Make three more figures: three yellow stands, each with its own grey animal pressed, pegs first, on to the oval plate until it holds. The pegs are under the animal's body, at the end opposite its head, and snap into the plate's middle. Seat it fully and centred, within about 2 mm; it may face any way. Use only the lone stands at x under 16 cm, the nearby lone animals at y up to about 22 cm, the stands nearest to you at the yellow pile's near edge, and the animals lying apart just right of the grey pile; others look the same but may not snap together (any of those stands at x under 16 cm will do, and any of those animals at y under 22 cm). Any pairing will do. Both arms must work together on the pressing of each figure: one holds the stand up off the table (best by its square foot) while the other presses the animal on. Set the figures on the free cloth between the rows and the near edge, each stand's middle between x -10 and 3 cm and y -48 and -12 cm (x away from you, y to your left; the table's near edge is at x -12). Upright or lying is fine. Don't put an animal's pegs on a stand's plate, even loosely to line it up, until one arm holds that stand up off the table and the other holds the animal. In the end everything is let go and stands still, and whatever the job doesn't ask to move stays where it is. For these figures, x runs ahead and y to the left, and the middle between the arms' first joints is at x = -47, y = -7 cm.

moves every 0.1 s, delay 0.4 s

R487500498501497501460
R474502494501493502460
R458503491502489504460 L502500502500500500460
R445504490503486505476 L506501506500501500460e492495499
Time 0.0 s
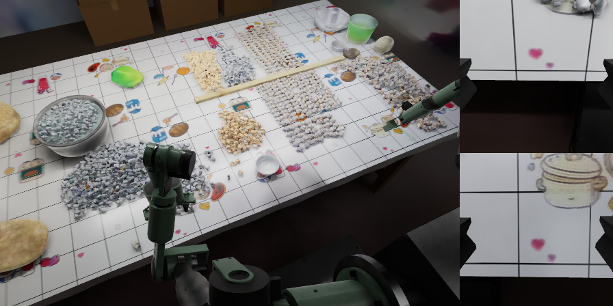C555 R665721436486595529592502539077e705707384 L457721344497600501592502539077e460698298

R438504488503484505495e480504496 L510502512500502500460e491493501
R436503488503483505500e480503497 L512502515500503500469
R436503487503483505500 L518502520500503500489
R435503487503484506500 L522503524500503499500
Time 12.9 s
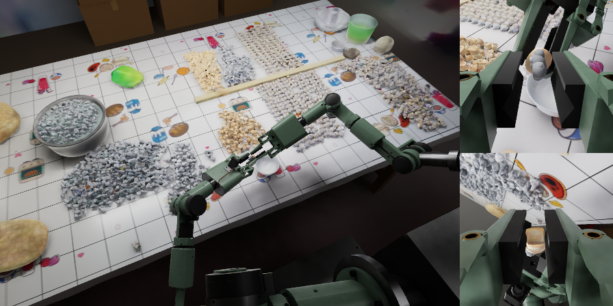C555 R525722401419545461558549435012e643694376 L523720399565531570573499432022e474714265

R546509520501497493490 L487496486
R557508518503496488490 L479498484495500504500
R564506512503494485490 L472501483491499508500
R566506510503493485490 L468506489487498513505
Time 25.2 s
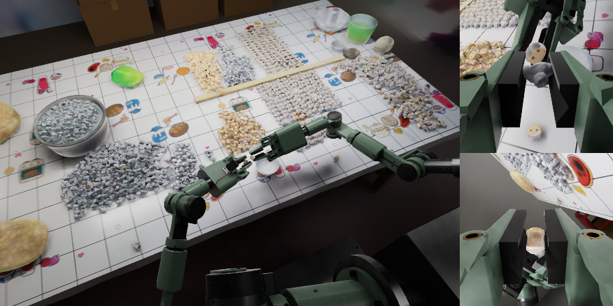C555 R523721401409520463540569440012e648700372 L519716394560542568565523428016e466710265

L506502507
L505501505
L503501502
hold
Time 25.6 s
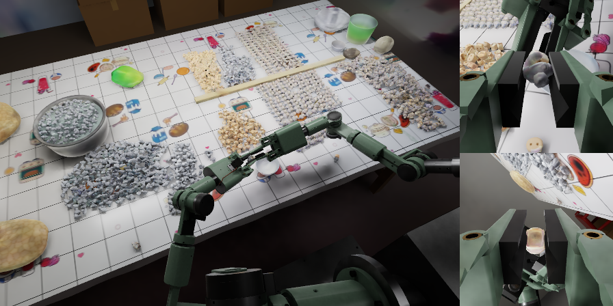C555 R523721401409520463540569440012e648700372 L523718397560542568565524428016e468711267

hold
hold
L500499499
L499499497
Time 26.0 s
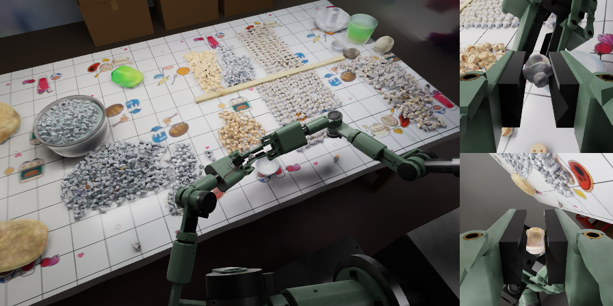C555 R524722402409521464540569440012e649700372 L523718399560542568565524428016e469711269

L499499497500500500515
L499499497500500500515
L499499497500500500514
Re506503504 L498500498500500500505
R506503507e510503508 L496499496
R512505513 L493497493
R529508517505494495490 L485496487499502501500
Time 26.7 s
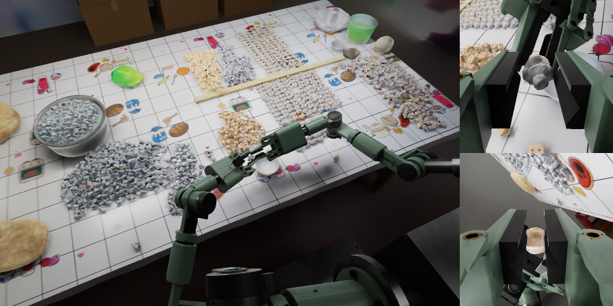C555 R523721402409521463540569440012e649700373 L523718398560542568565524428026e469711268

R544509519510487491490 L478495482498504502500
R556507518516480487490 L473500495495511509500
R562506510520474483490 L472506509492518516500
R563504510521472482490 L472504520491520518500
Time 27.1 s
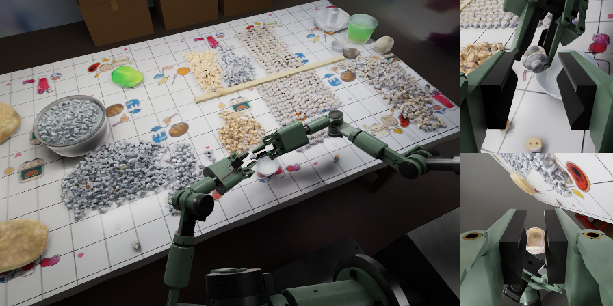C555 R529724404412524460545569443012e652698379 L521717394561542567564524427028e464709269

R562504508520472482490 L475503524491519517500
R563505509522473481490 L477504523491520518500
R563505508522473482490 L477505523491520518500
R563506507521472482490 L478505523491520517500
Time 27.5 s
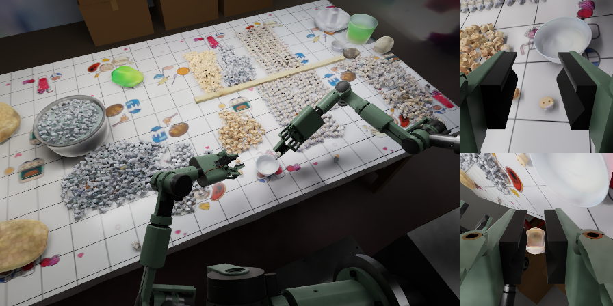C555 R551726408433550444570567476012e656690395 L511719395564557551545526414028e452699280

R563507507521472481490 L478505523491520517500
R550520505517478485490e498503497 L479505523490520518500
R537534503513484489490e502514490 L479505523490520518500
R520535500506492494490 L485512519493516514500
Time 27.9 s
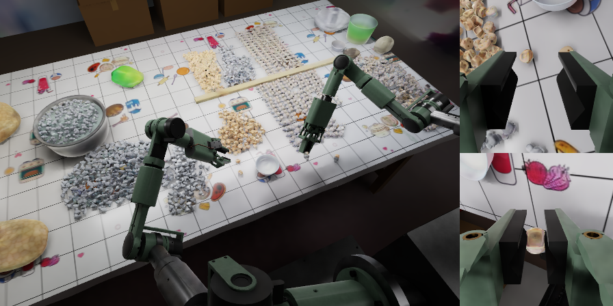C555 R581728411481583448585541534012e655679406 L499724404555581519506519402028e450675314

R506530500501498498490 L490520515495512511500
R502522500 L495521508497506506500
R502514500 L502515504
R501507500500500500519 L501512501
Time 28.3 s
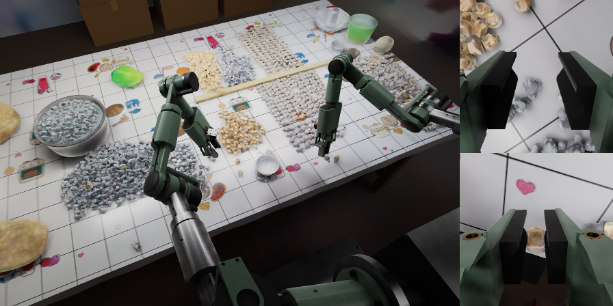C555 R597738412507593463578518560012e654680406 L490728413535593495475504403028e466655339

R501503500500500500519 L501508500
R501502500500500500517e498502496 L501503500
R501502500500499500506e498502496
R501502499
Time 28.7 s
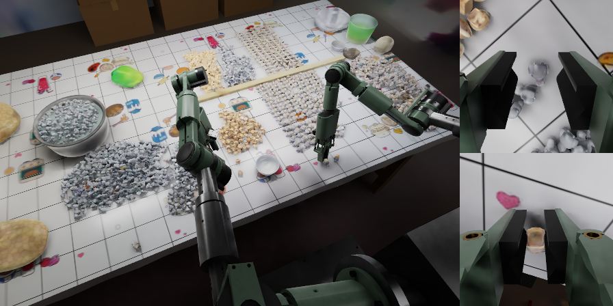C555 R597744413507593463578518559012e655682405 L488736414530595490470500405028e481646349

hold
hold
hold
hold
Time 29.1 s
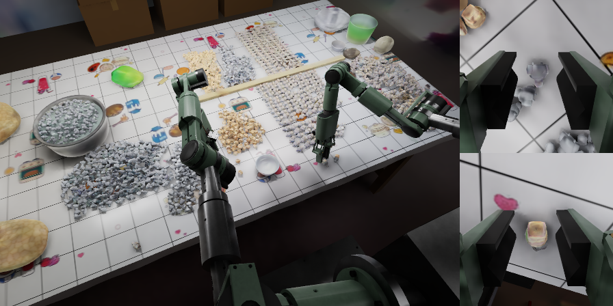C555 R597744412507593463578518560029e654682404 L488738414530595490470500405028e483645349

hold
hold
hold
R500491500501500500500
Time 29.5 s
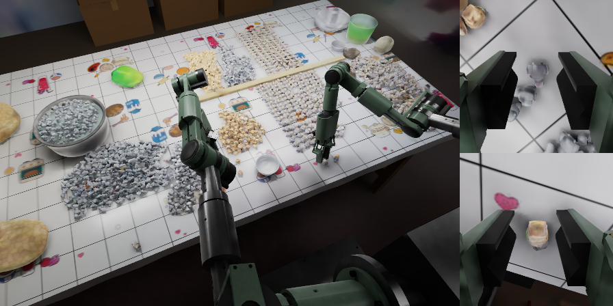C555 R597744413507593463578518560029e654682404 L488738414530595490470500405028e484645349

R500482500502499501500
R492467501504496506500
R484455502506493510500
R461469504510490515495
R443488506513487518495e484501488
